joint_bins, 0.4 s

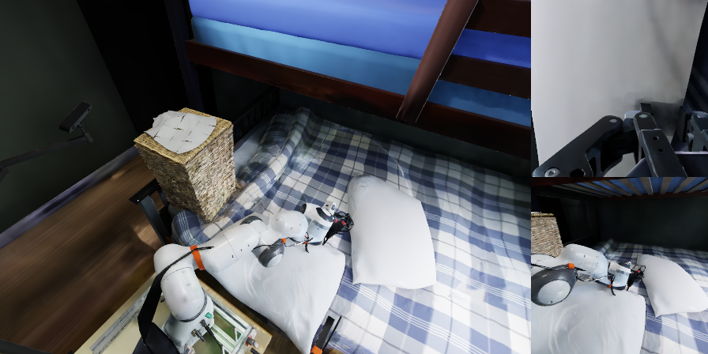R joints -23 85 -1 -41 -98 154 25, 816 -390 48, 52 -70 -50, -30 40 -87, 23. Camera -107 -417 1258, 58 38 -72, 56 -83 0

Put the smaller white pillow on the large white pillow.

120 104 138 107 147 131 99 1
